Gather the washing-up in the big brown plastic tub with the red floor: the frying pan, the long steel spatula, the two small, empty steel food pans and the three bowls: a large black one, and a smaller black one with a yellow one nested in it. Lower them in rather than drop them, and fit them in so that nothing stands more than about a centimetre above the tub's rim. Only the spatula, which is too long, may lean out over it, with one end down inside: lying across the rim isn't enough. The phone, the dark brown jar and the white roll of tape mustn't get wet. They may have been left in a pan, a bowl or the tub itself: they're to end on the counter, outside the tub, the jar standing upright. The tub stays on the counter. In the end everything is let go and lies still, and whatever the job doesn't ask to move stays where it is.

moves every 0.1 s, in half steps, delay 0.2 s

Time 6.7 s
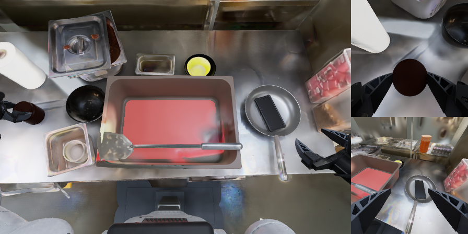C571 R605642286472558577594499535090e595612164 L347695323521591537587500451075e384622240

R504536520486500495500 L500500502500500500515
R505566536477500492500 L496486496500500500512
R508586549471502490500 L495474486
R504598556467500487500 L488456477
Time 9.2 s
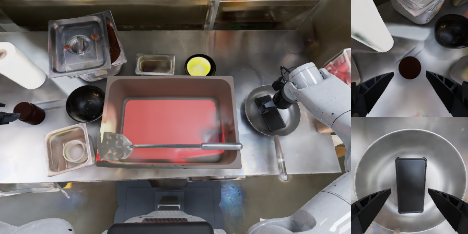C571 R612704329501600500595499531090e608599262 L344683318521591537587500451089e380614233

R500522498e485500517
R500520498e485498519
R506510498
R504504498
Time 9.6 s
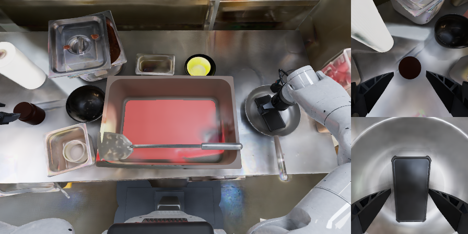C571 R613710329500600499595501531090e605601266 L344683318521591537587500451089e380614233

hold
hold
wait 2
R500500500498500500460
R500500500500500500460
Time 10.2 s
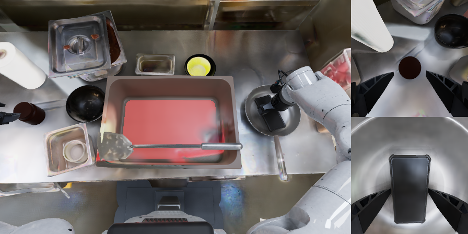C571 R613711329500600499595500531090e604601267 L344683318521591537587500451089e380614233

R498500500500500500460
R498500498500500502460
R498500498500500502460
R500480500
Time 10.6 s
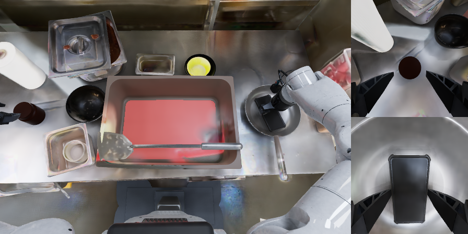C571 R614711329501600499595500531080e604601267 L344683318521591537587500451089e380614233

R500458500500500498490
R502424504502500496490
R500404504502500496490
R504400498504496496490e516434467
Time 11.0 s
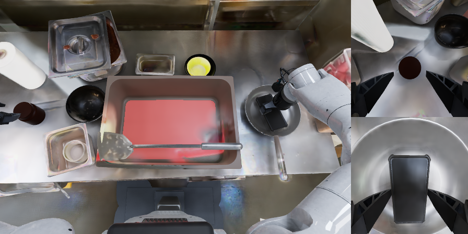C571 R614705328501600498595499531080e606597265 L344683318521591537587500451089e380614233

R509406489504490498490e515432463
R522436468502480498490
R529462456500474500490
R535486438498466502490
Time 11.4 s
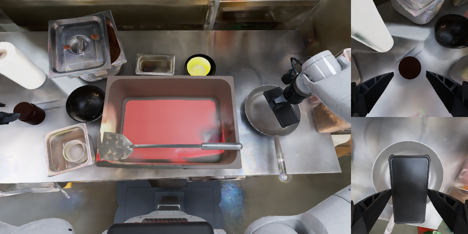C571 R615686327504600501593496537080e610585258 L344683318521591537587500451089e380614233

R543494433500460502490e523474440
R546500421498458504490e523480432
R550498418498456502490
R548500419498456502490
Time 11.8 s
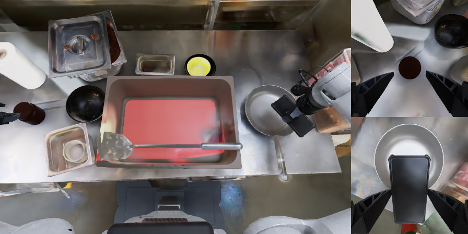C571 R623683314503600501579497561080e615580246 L344683318521591537587500451089e380614233

R546500419498456502490
R546500421498456502490
R546500423498458502490
R543508435498466500490
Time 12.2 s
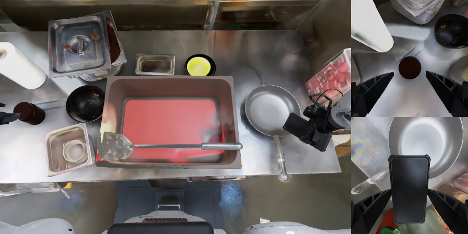C571 R633683298501600501553499585080e618578232 L344683318521591537587500451089e380614233

R538520445498474500490
R525554462498480500490
R522578474498488498490
R507590484
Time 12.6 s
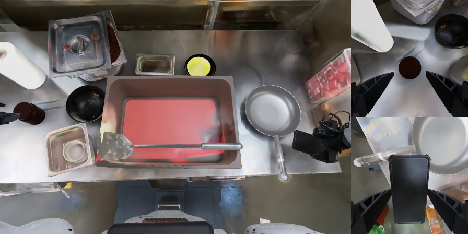C571 R640687286500600500530500595080e618575227 L344683318521591537587500451089e380614233

R502588496
R500568502
R500548502
R502532504
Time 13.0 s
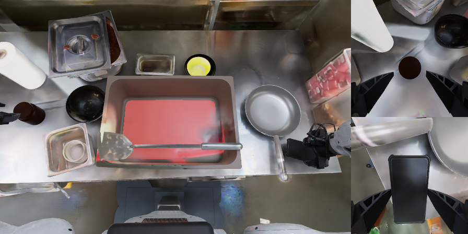C571 R642704283500600499526501596080e621587227 L344683318521591537587500451089e380614233

R502530502
R502516502
R502504502
R504496502
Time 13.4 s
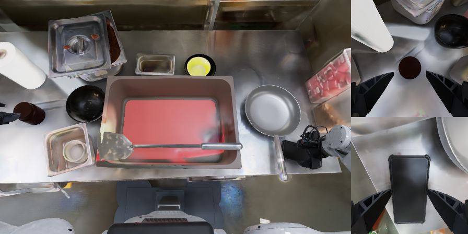C571 R642712283500600499526501596080e622596226 L344683318521591537587500451089e380614233

R504498500
R504498500
R504498500
R504498500
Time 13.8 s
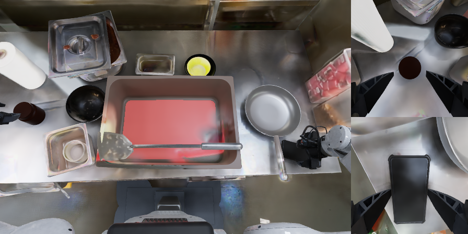C571 R642712283500600499527501596080e622597226 L344683318521591537587500451089e380614233

R504498500
hold
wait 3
R500500500500500500514
R500500500500500500511
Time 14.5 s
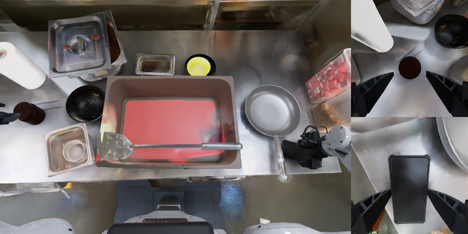C571 R642712283500600499527501596080e622596226 L344683318521591537587500451089e380614233

R500500500500500500509
hold
hold
hold
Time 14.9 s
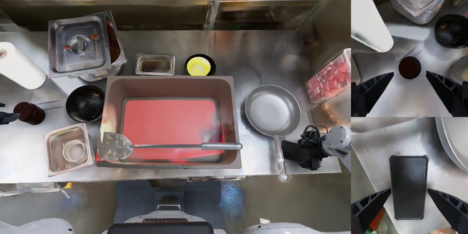C571 R642712283500600500527500596090e622596226 L344683318521591537587500451089e380614233

R498480500
R498460500502498500500
R494440506506492498500
R486432505508488499500
R475446510516482499500
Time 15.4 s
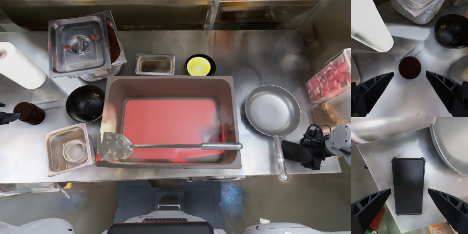C571 R642706284500600501526499597090e621589227 L344683318521591537587500451089e380614233

R467466514520476499500
R453482515524472500500
R448486520528468500500
R445488516528468500500
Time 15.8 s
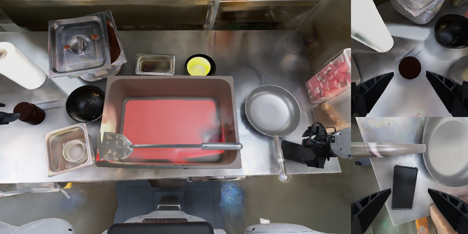C571 R636696287499599515511485598090e618574228 L344683318521591537587500451089e380614233

R449488516528470500500
R457492511522476502500
R465494509516482501500
R473496508512486501500
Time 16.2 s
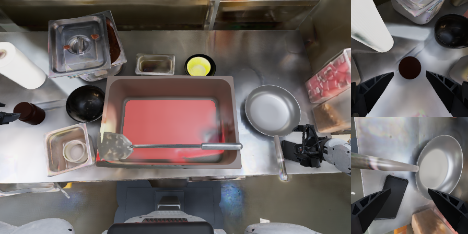C571 R627694292495594534491466593090e616569226 L344683318521591537587500451089e380614233

R477496506510488501500
R488498503506494500500
R494500500
hold
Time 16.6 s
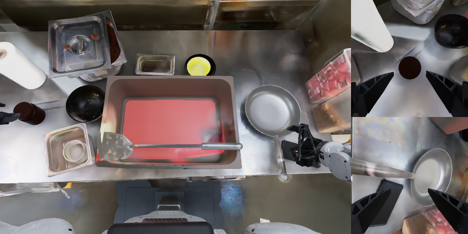C571 R622693294490590543480456588090e615568225 L344683318521591537587500451089e380614233

hold
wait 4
R500500500500500500460
R500500500500500500460
R500500500500500500462
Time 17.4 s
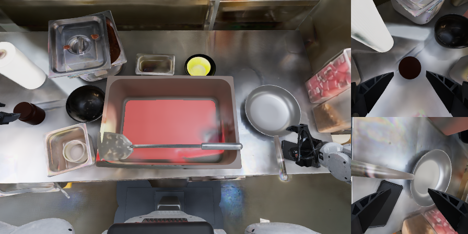C571 R621693294490590543480456587082e615568225 L344683318521591537587500451089e380614233

R500500500500500500481
R500500500500500500493
hold
hold
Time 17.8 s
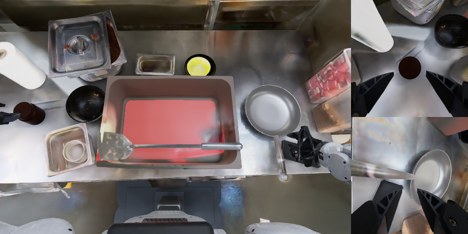C571 R621693294490590543480456587037e616568225 L344683318521591537587500451089e380614233

hold
R499518508
R497534518
R494546522
R496548524
R497542520
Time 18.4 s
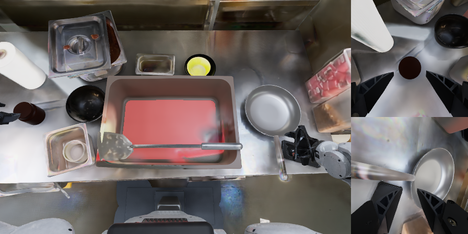C571 R621697296490590543479456587037e617573225 L344683318521591537587500451089e380614233

R497534516
R497528514
R497528514
R499516508
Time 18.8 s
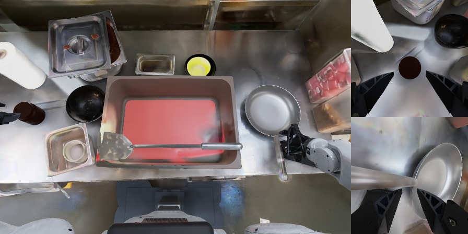C571 R620705300490590543479456587037e620582226 L344683318521591537587500451089e380614233

R500506502
hold
hold
R502500500500500500464
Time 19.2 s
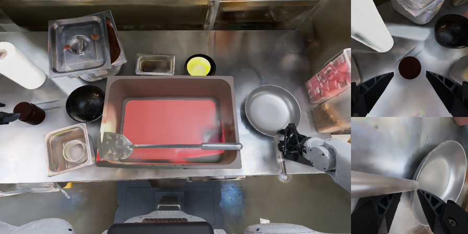C571 R620708301490590543480456587037e621586226 L344683318521591537587500451089e380614233

R502500500500500500464
R500500500500500500480
R503506492
R503506492
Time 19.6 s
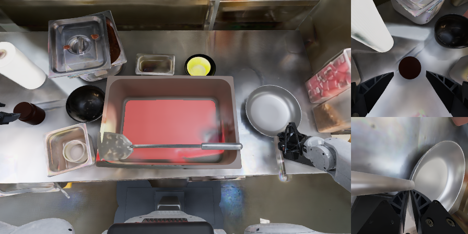C571 R619707302490589544480455587004e621586226 L344683318521591537587500451089e380614233

R503506492
R503486492
R503466492
R502430498
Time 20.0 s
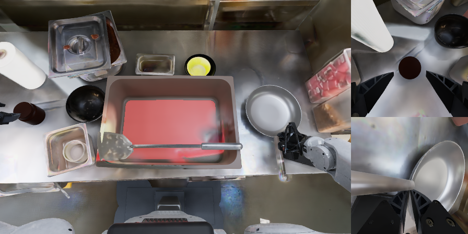C571 R619707302490589544480455587004e621584226 L344683318521591537587500451089e380614233

R501400512
R503374516
R503364512
R501360512
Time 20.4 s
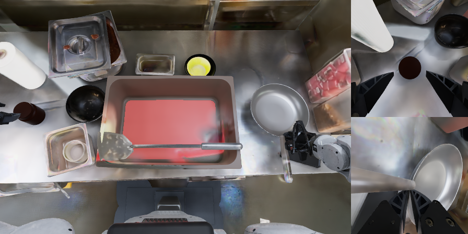C571 R619693300489590541480457588004e616571225 L344683318521591537587500451089e380614233

R501362512504496496498
R483378517504488494498
R468392524504484494498
R439422532504474494498
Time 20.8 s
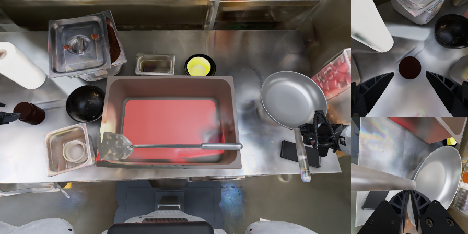C571 R618667300489591541478457588003e606553221 L344683318521591537587500451089e380614233

R429446537505468492498
R405472539504460494498
R397484542505454492498
R389492542504452494498
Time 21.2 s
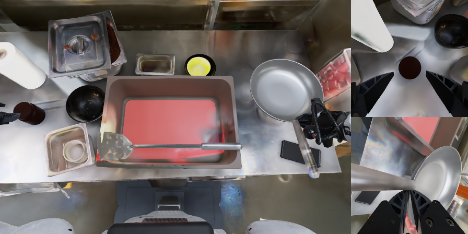C571 R606654305485591539459458581003e600546219 L344683318521591537587500451089e380614233

R388492544504452494498
R388492544504454494498
R388492544504454494498
R387494542506452494498
